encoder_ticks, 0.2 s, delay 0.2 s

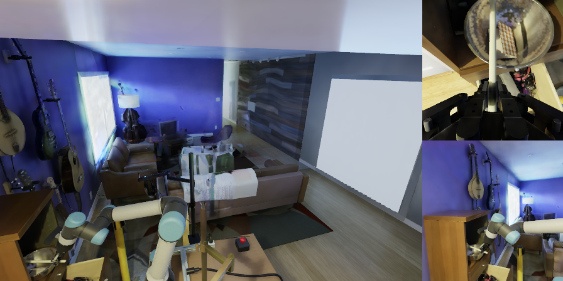R joints -196 -107 118 -131 -90 0, 491 -1 344, 48 -14 -87, -27 -96 0, 11. Camera -14 990 1245, -27 -91 -31, -96 29 0
-184,834,3388,560,1026,2045,11

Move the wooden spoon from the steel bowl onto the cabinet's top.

-230,795,3389,599,1059,1988,0
